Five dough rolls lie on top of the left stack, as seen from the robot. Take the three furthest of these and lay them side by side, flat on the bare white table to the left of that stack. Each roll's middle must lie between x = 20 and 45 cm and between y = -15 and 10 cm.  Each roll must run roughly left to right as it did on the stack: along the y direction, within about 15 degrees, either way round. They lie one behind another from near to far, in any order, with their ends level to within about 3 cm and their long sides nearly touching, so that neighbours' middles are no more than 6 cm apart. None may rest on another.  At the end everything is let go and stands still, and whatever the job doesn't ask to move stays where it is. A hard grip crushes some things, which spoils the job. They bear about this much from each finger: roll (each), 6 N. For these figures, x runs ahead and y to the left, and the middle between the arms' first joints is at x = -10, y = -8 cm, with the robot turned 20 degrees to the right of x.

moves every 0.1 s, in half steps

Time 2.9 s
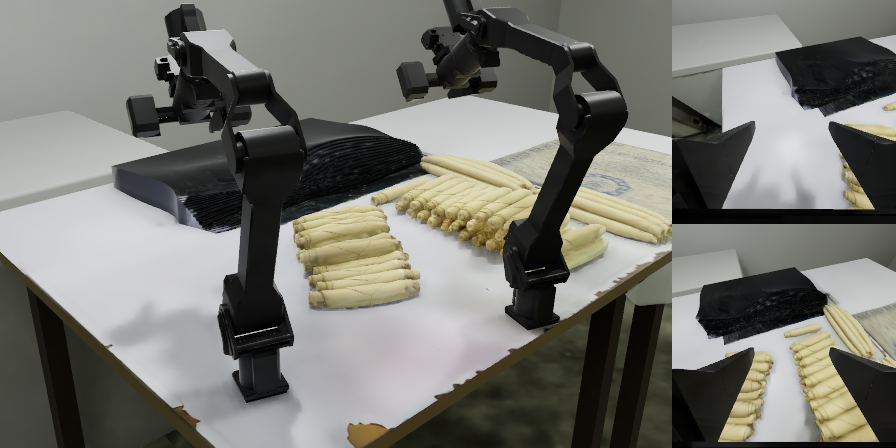C523 R540580585468562572592502539087 L433584540470565570592499540086

R494504503499496494460 L496500499
R487510508496492490460 L489500496500496500500
R472522517492480479469 L478500490500492500500
R461530523491472469491 L471500487500490500500
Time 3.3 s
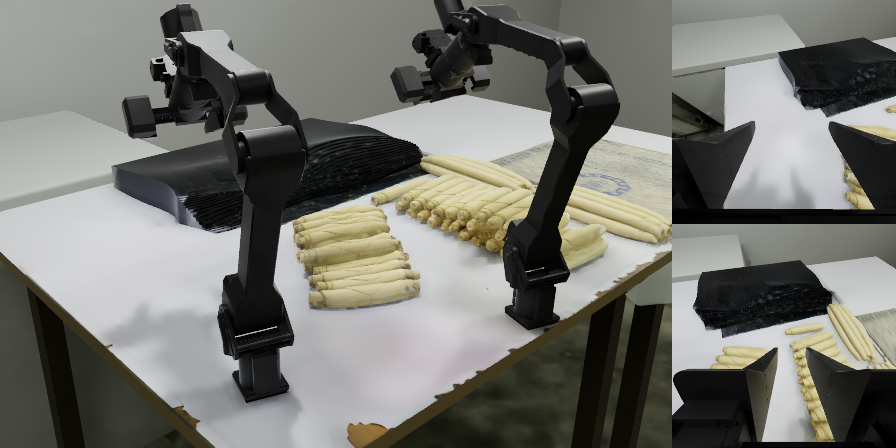C523 R538582587468566568590497544032 L432584540469565570591499541086

R450542527489462459509 L462500480500486500500
R444552528486456456500 L458500479500484500500
R439560525486450454500 L455498475500484500500
R437566523486446456500 L455498473500484500500
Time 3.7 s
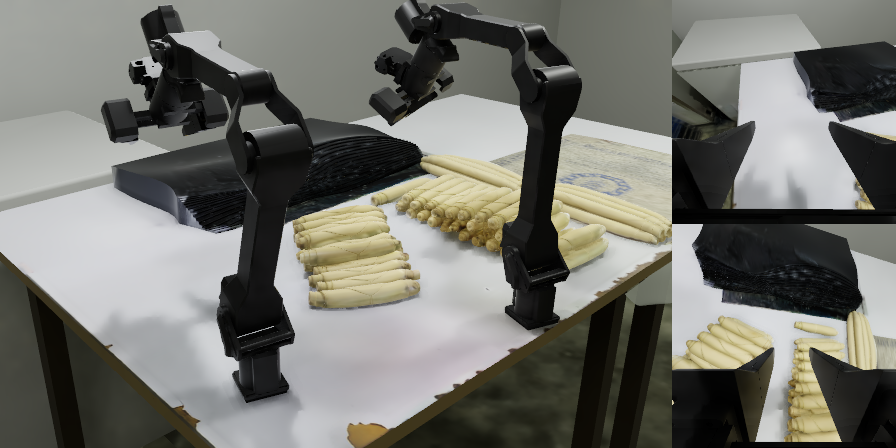C523 R525594592472583549564478574040 L422584535461565565585499552086

R436572517485444458500 L457498473500484500500
R437576513485444458500 L456500471500482500500
R438580505483442460500 L456498471502482500500
R441582502483440462500 L458498469502484500500
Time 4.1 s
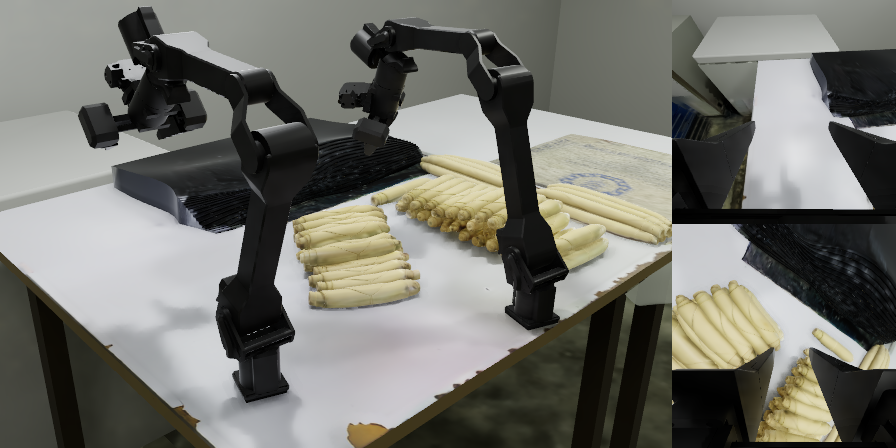C523 R514607594480593531528475593040 L415584529455565561580499561086

R444586495482440465500 L460500466500484500500
R445588489482440467500 L462500468500484500500
R455580485483446472500 L467498471500486502500
R463572486486452476500 L471498473500488500500
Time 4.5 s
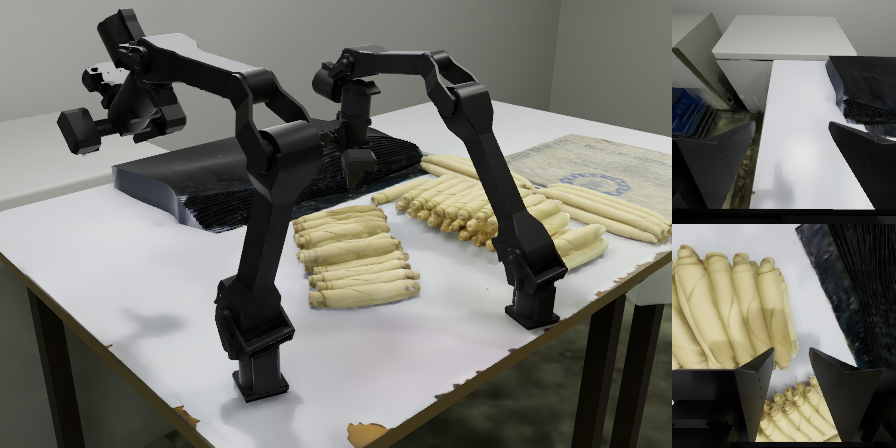C523 R503626592493599511479488597040 L406584522448565555572499570086

R476550490489468484500 L480500479500492500500
R486534492492478489500 L488498488500494500500
R493514495497490494500 L495500495
R498504498
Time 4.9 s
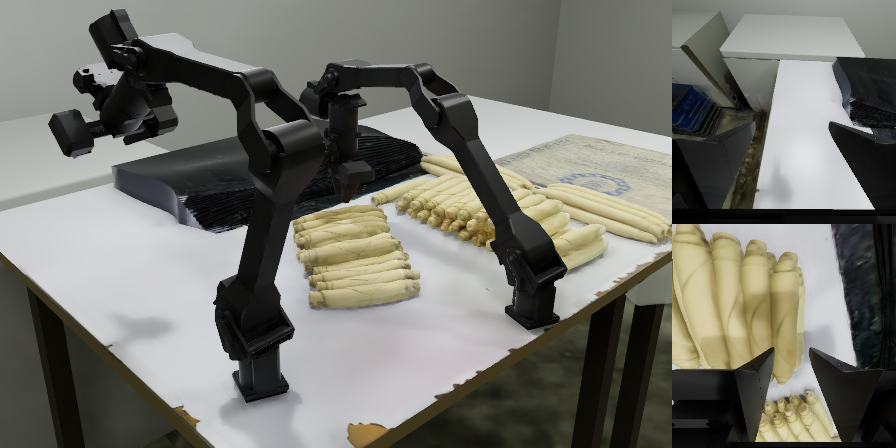C523 R500632590499600505466495594040 L404584520446565553569499572086

hold
hold
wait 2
R494502499
R489506496502500502500
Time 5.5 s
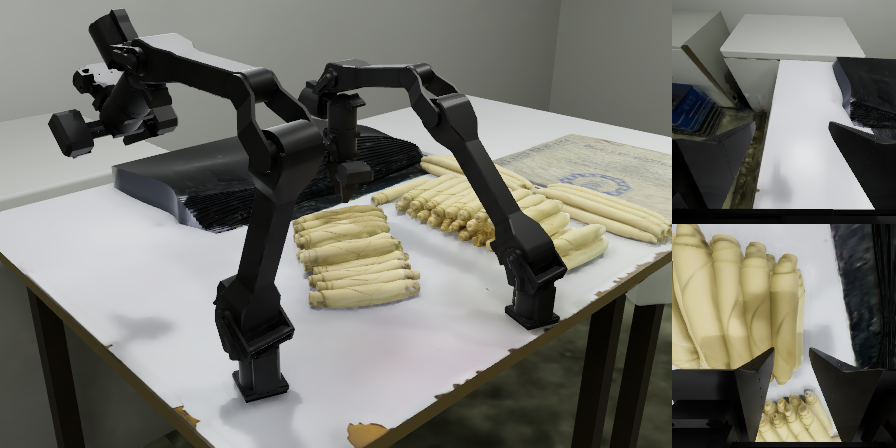C523 R500633590499600506466494594040 L404584520446565553569499572086

R487512494505500503500
R489516494507500503500
R493512497506500501500
R495510497504500501500
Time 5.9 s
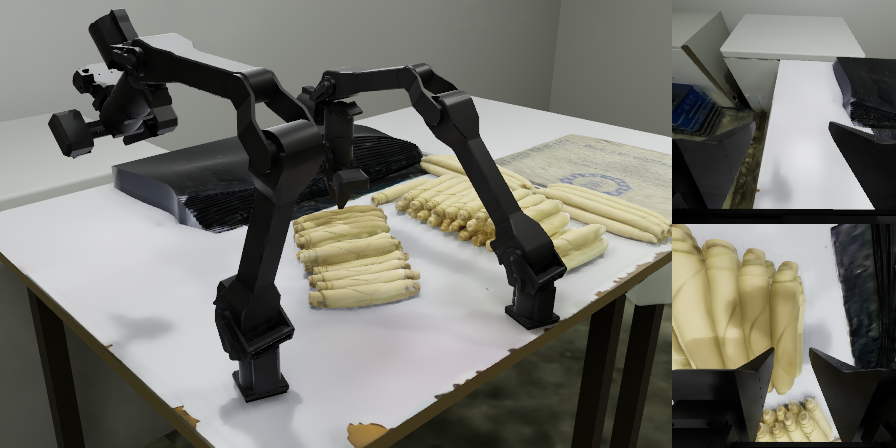C523 R497635589497600510466490593040 L404584520446565553569499572086

R500504498
hold
hold
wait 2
R500504498
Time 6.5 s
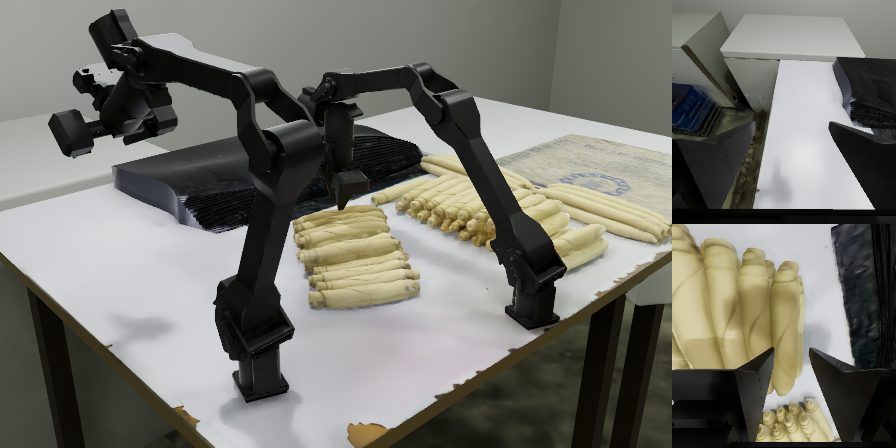C523 R498636589497599510466489593040 L404584520446565553569499572086

R499506496
R499508496
R498506498
R498506500
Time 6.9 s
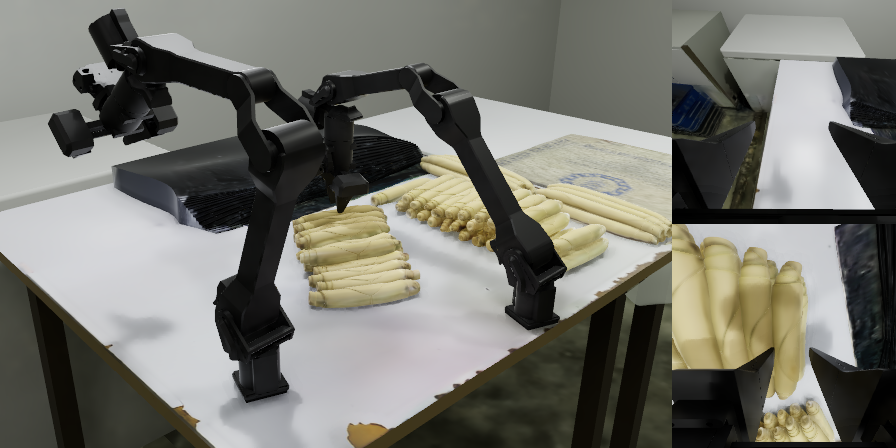C523 R497637588497599510466489593040 L404584520446565553569499572086

R500506500
R502508500
R500508498
R500506500
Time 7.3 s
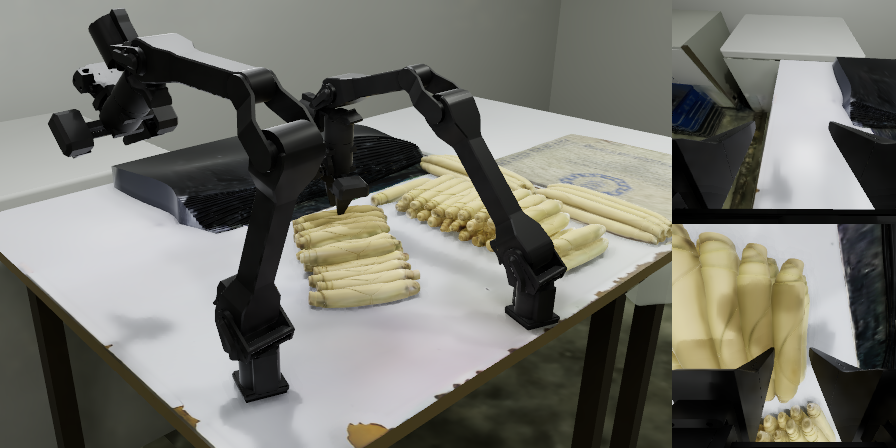C523 R497638588497599510466489593040 L404584520446565553569499572086

R500504500
R500500500
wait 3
R499502504
R497500507
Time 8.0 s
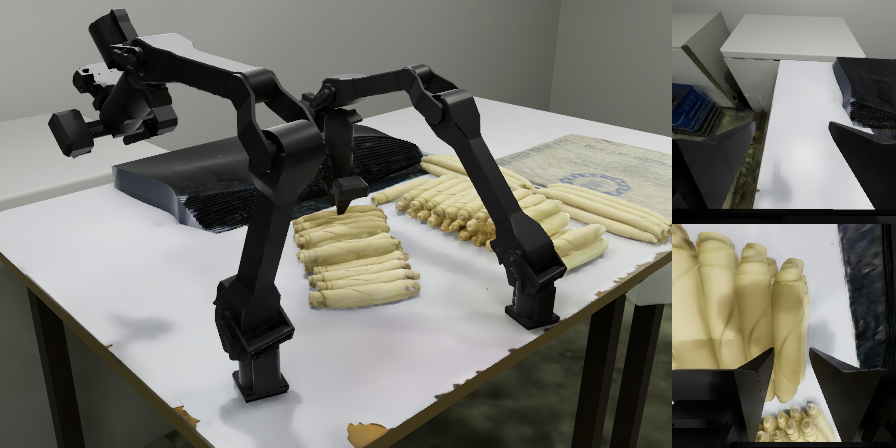C523 R497638588497599510466490593041 L404584520446565553569499572086

R496500511
R494500515
R494502515
R496502513
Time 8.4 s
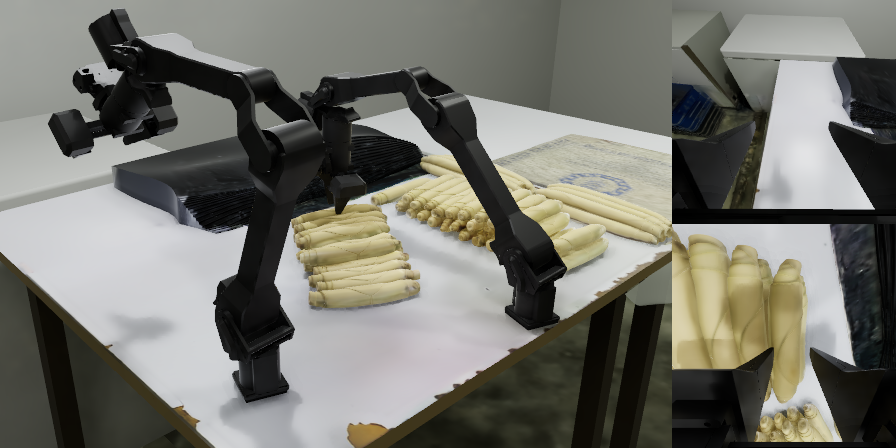C523 R496638590497600510466490594042 L404584520446565553569499572086

R499500506
R501500504
R502498498
R503496493
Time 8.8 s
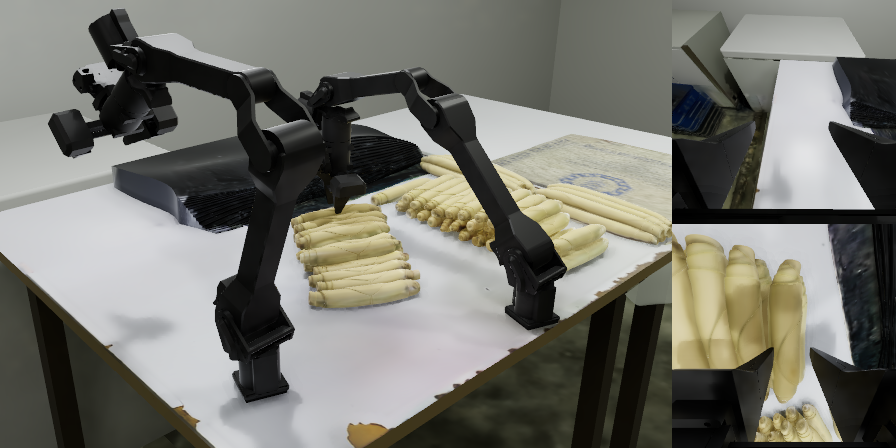C523 R496638591497599510466490593042 L404584520446565553569499572086

R505498491
R504502489
R501504494
hold
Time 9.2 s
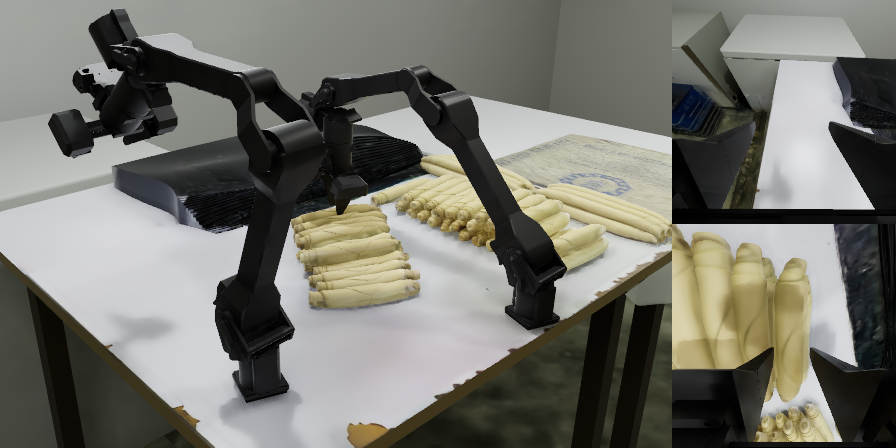C523 R497638589497599510466490593042 L404584520446565553569499572086

hold
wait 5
R502504500
R502506498
R502506500
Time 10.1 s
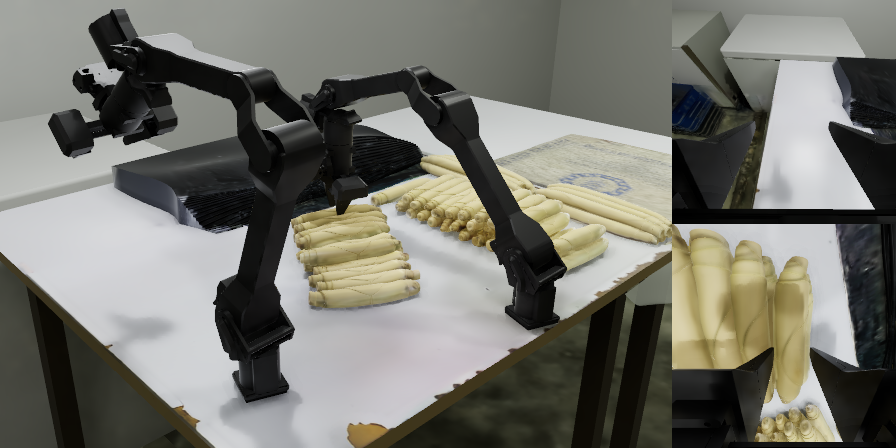C523 R497639589497599510466490593042 L404584520446565553569499572086

R500506500
R500508500
R500508500
R500504500
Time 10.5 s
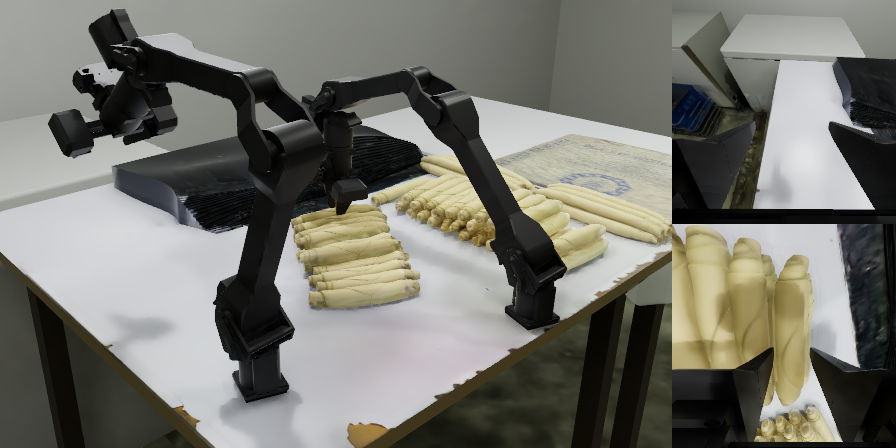C523 R497640589497599510466489593042 L404584520446565553569499572086

R500500500
hold
hold
hold
R502502500500500500491
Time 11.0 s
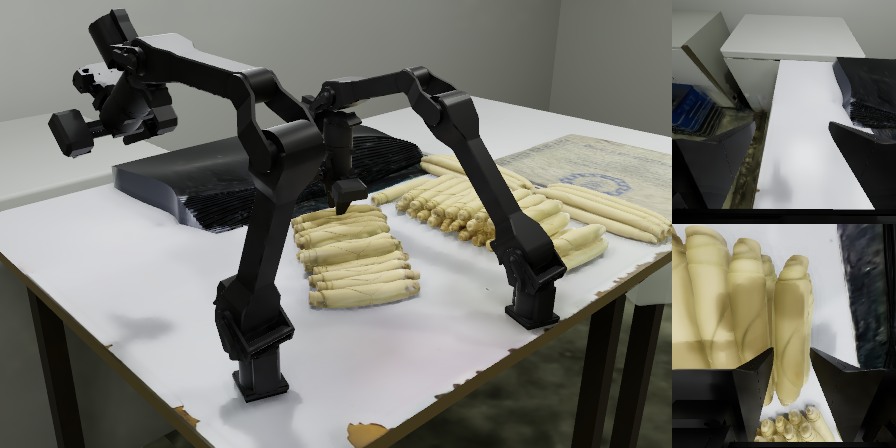C523 R497640589497599510466489593038 L404584520446565553569499572086

R500500500500500500491
hold
hold
hold
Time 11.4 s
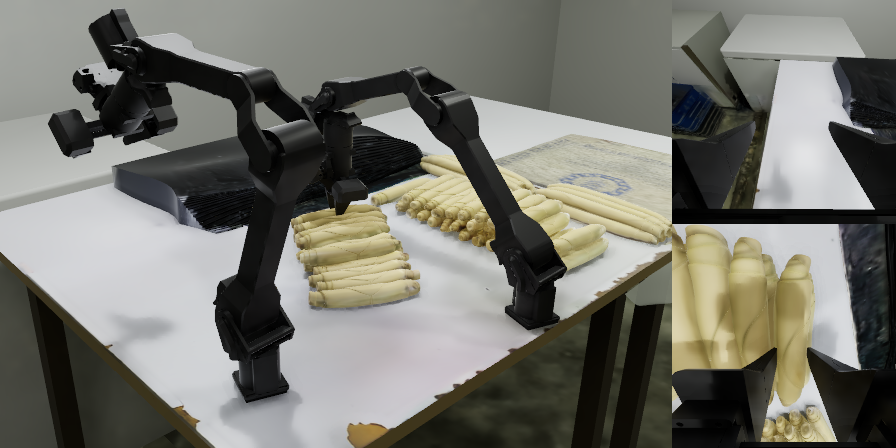C523 R497640589497599510466490593033 L404584520446565553569499572086

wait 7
R500484500
R500470500504500501500
R488444490506500501500
R478428479504500501500
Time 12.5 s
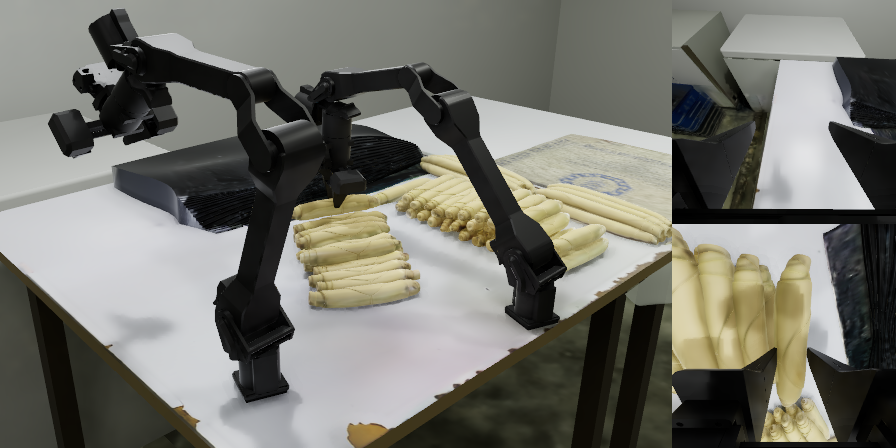C523 R495633589496599513466486593033 L404584520446565553569499572086

R445444453507496503500
R421474430509492505500
R407496421509484505500
R409500420511478504500
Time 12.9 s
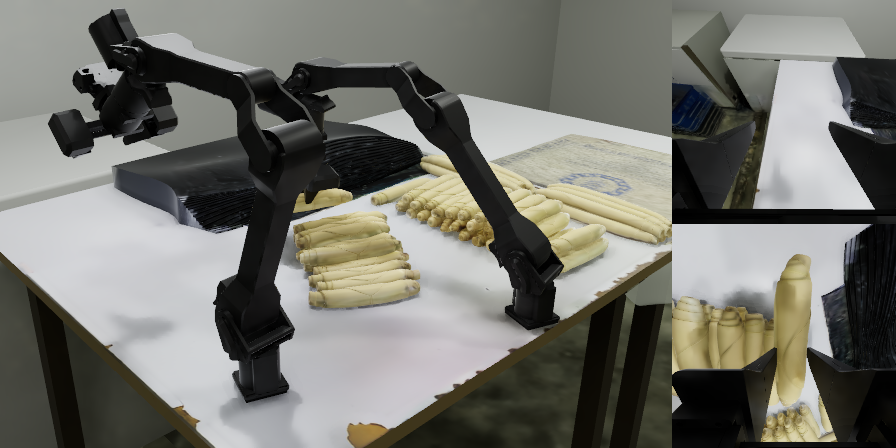C523 R480627575492598518459480589033 L404584520446565553569499572086

R412500424511474506500
R409500420513472506500
R407500421514472508500
R408498423516472509500
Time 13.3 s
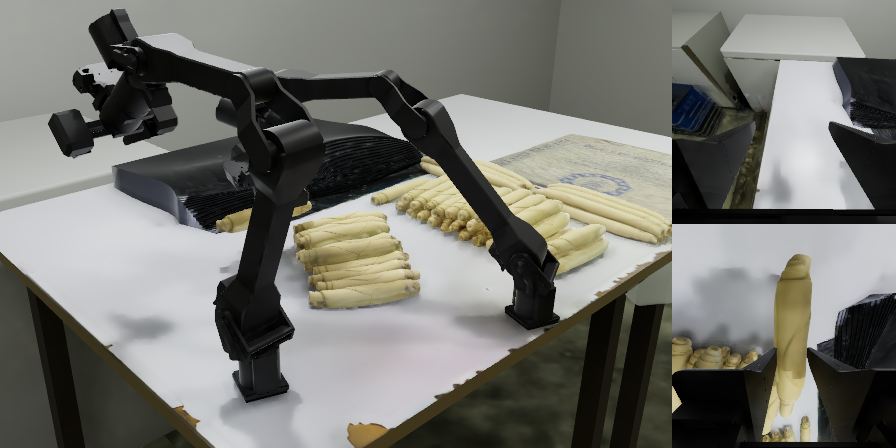C523 R461628560483595525444470577033 L404584520446565553569499572086

R410500422514476512500
R409502420514480512500
R417514431514490512500
R455514463507496507500
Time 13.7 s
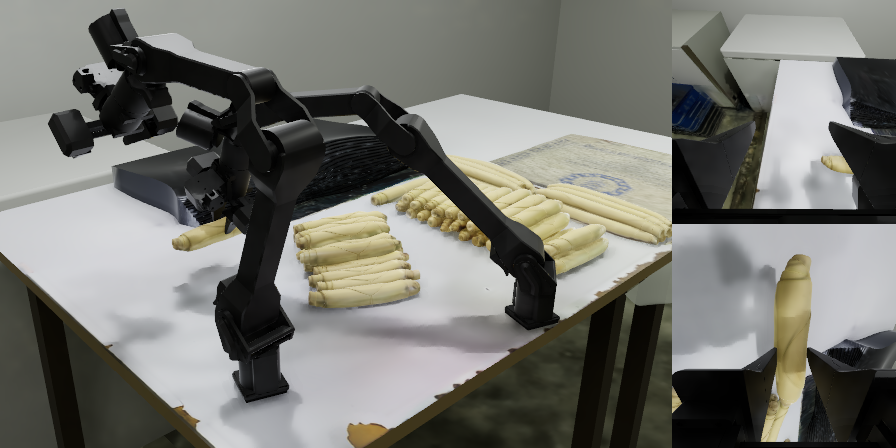C523 R444629545473591531438459567033 L404584520446565553569499572086

R490508492
R503500506
hold
hold
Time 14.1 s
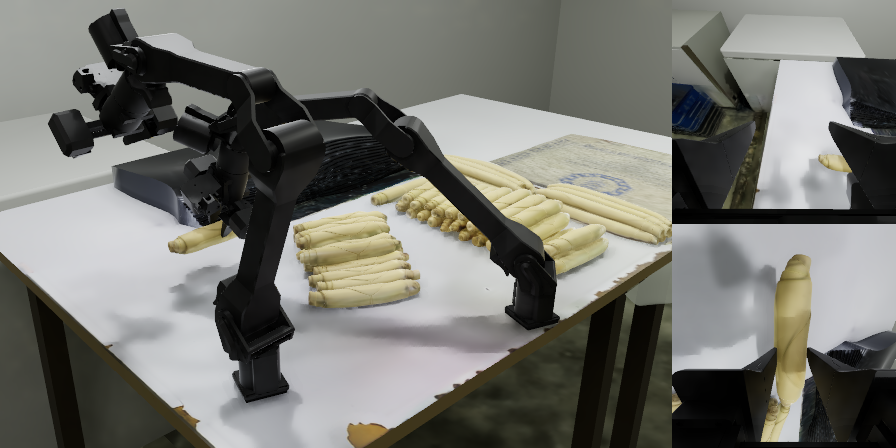C523 R444630546472591532439458567033 L404584520446565553569499572086

hold
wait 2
R500502498 L493500493500496500500
R497506496 L483500485500492500500
R490520492499500496500 L470500467500486500500
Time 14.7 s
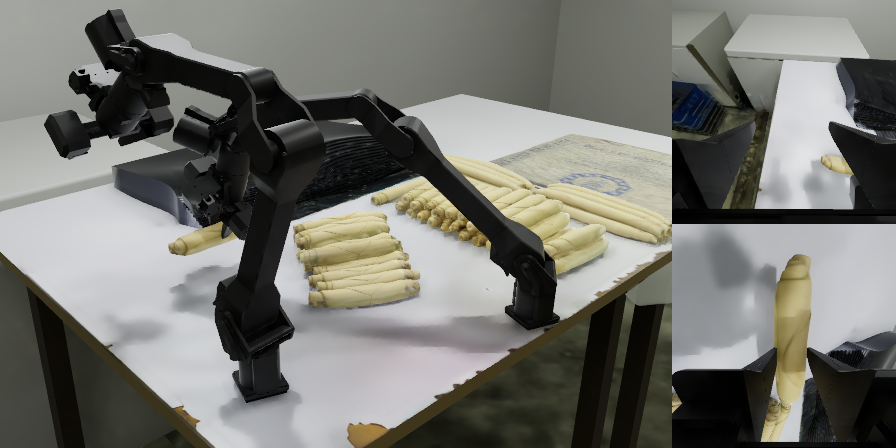C523 R444631545473591531438459567033 L402584518444565551566499575086

R483528487 L459500452500480500500
R483544483495500497500 L456500445500478500500
R485554484495502497500 L458502442500478500500
R490550490495502497500 L470502456500484500500
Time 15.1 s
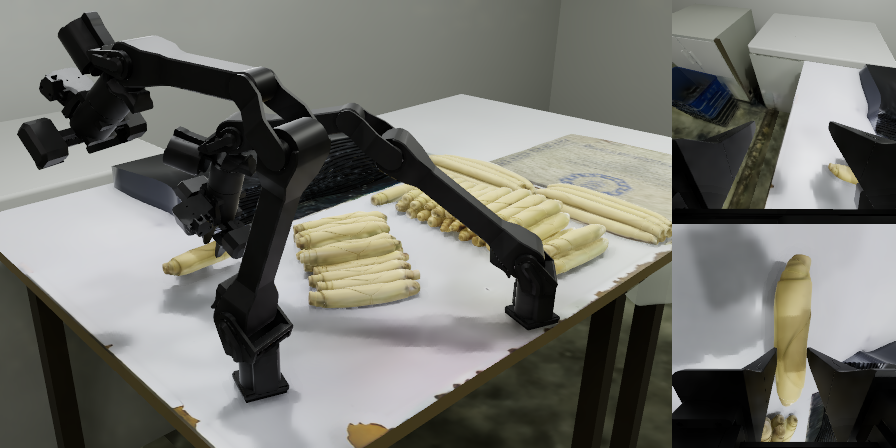C523 R441640542476592529437462568033 L394584507437565542554499584086

R493544493495500497500 L481502471500488500500
R497530496 L492502487
R498518498 L497500496
R500506500
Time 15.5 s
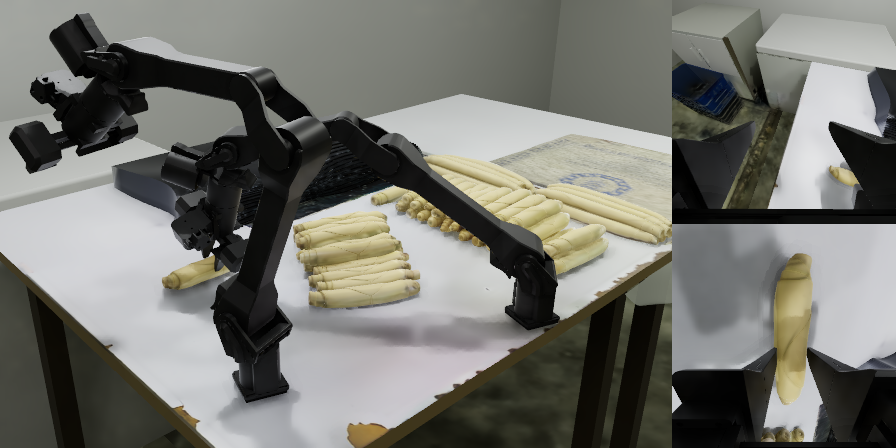C523 R440645542477593528437464568034 L392584504435565540552499586086

hold
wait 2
R500502500
R500504500
R500502498500500498505
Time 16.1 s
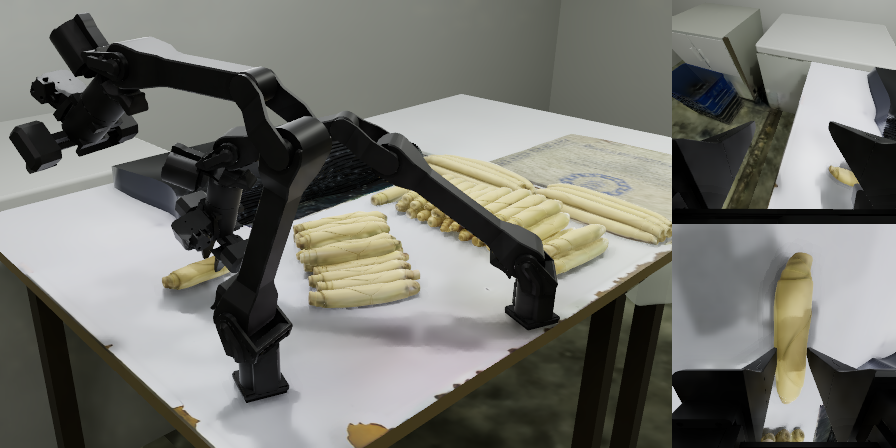C523 R440645542477593528437464568034 L392584504435565540552499586086

R500502500500500498505
hold
hold
hold
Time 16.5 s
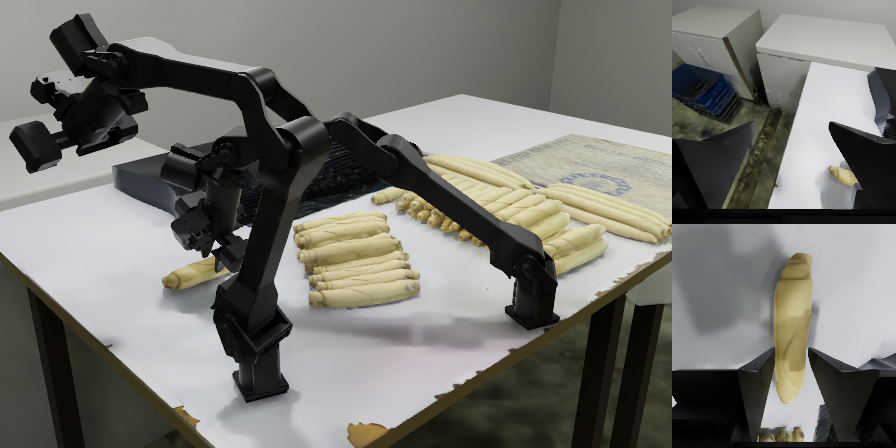C523 R440645542477593528437464568038 L392584504435565540552499586086

hold
R503486495500500502500
R507468491503500504500
R529444493500502500500
R549426500497502496500
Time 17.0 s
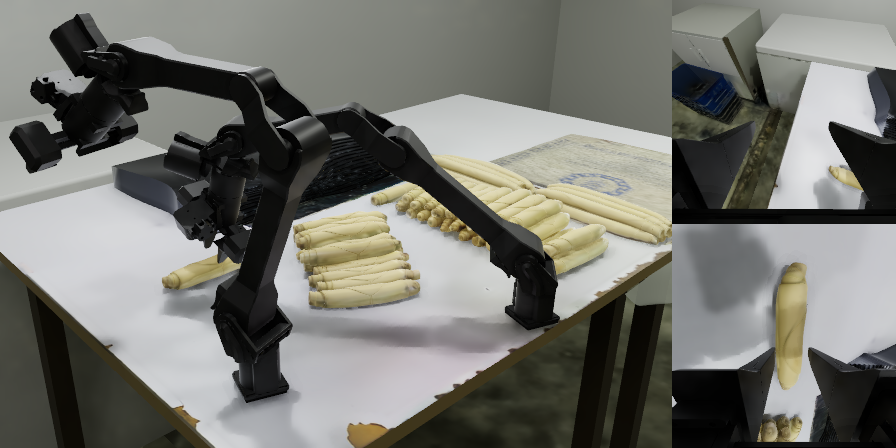C523 R444638540477593528437463569038 L392584504435565540552499586086

R579448535491510493500
R599476566488518490500
R609498581484526489500
R607498581484530489500
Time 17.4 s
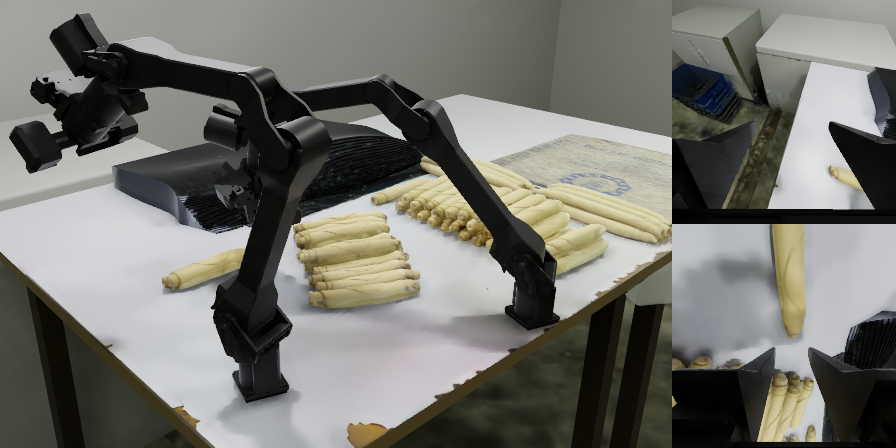C523 R463632553487596523445474580038 L392584504435565540552499586086

R605496581484530491500
R605498579484530491500
R605498579485526493500
R605498581486524492500
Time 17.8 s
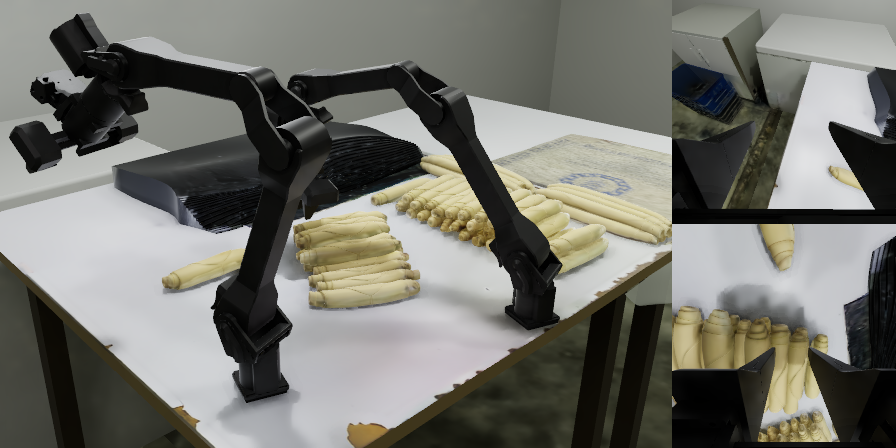C523 R484631569496599514462486591038 L392584504435565540552499586086

R596506573489514496500
R586514566489506498500
R556522543491500497500
R528526522491500497500
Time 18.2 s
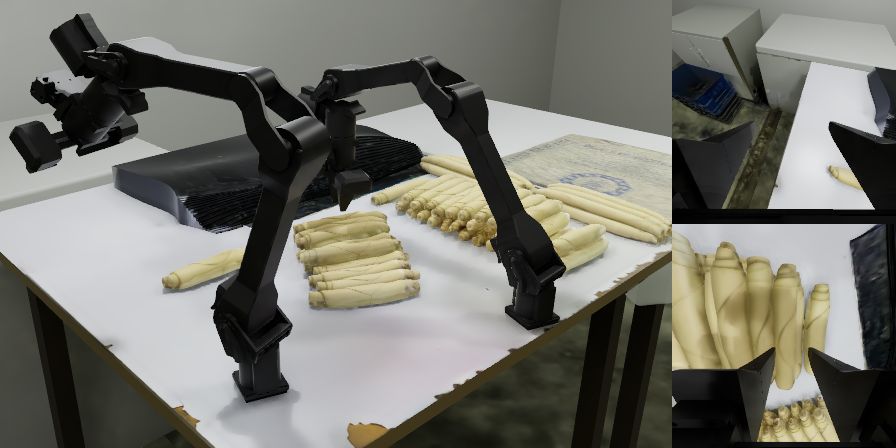C523 R499634580499600507466493594038 L392584504435565540552499586086

R509520503495500497500
R504508501
hold
hold
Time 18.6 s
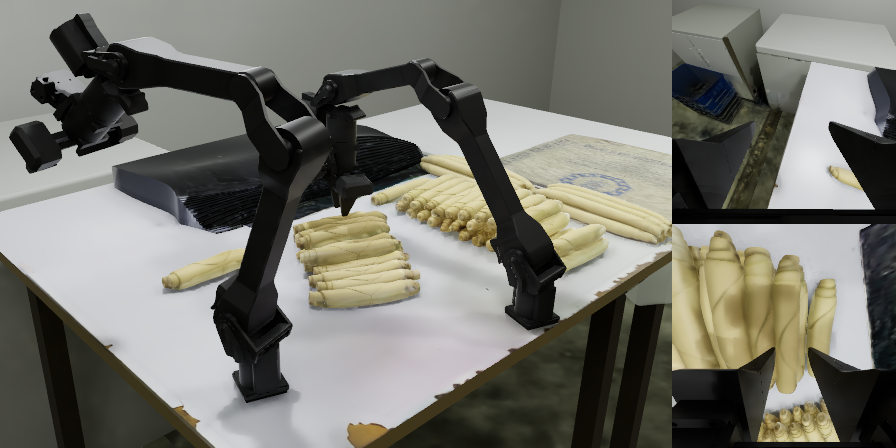C523 R499636580499600506466494594038 L392584504435565540552499586086

hold
R496502501
R494506501
R496508501
R500508500
R502508500
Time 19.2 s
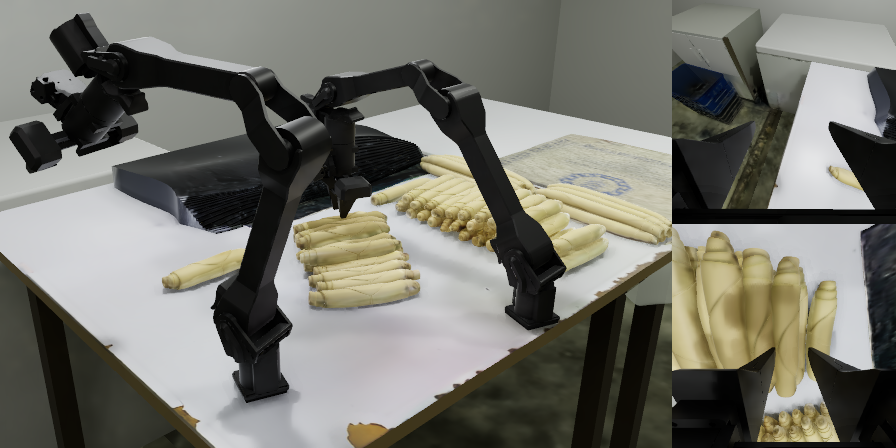C523 R499637580499600506466494594038 L392584504435565540552499586086

R500508500
R500508500
R500508500
R500506500
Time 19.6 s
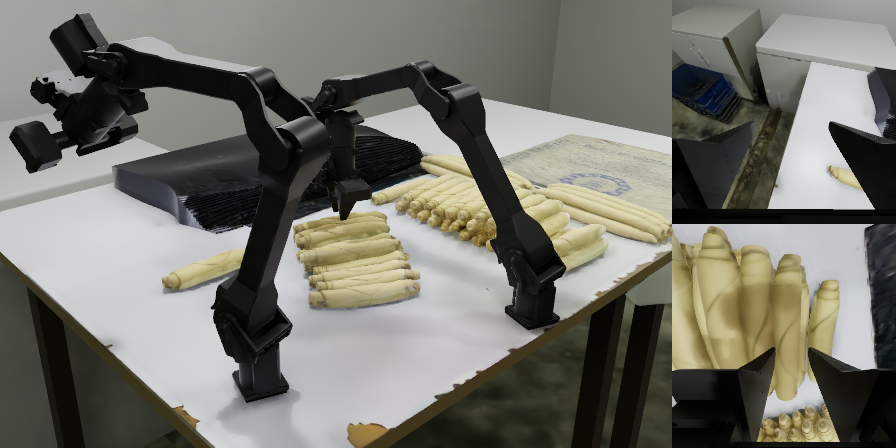C523 R499638580499600506466494594038 L392584504435565540552499586086

R502506502
R500500500
R500500500
hold
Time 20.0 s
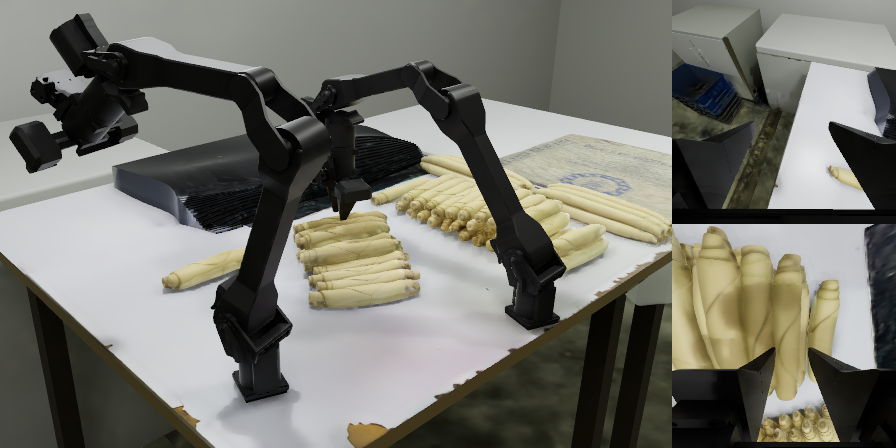C523 R499638580499600506466494594038 L392584504435565540552499586086

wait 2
R499502504
R497504507
R494502513
R495502517
